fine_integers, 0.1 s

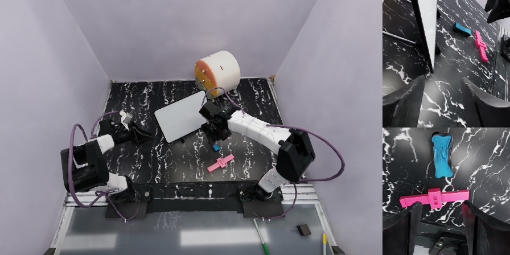R 234 -110 120, 25 2 -97, 44 -90 10, 50. L 260 222 121, 38 -92 -9, -76 -36 55, 48. Camera -124 16 851, 51 0 -86, -1 -100 0
23431,-10997,11988,29954,7087,3957,4994,26043,22198,12105,16860,-5250,10287,4773

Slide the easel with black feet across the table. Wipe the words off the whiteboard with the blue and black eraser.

done
